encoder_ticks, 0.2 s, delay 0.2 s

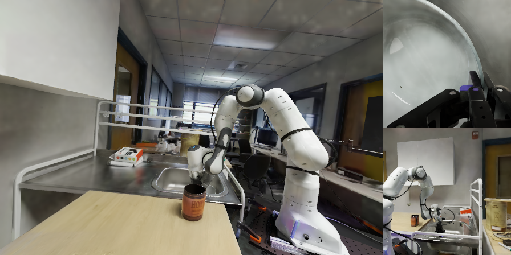R joints 1 31 -2 -132 -44 157 37, 488 -34 -101, -1 -28 -96, -6 96 -28, 7. Camera 90 731 383, 54 -84 -5, -83 -54 9
2055,2406,2020,547,1547,3835,2466,7

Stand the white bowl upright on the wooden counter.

2036,2321,2048,515,1600,3785,2408,0
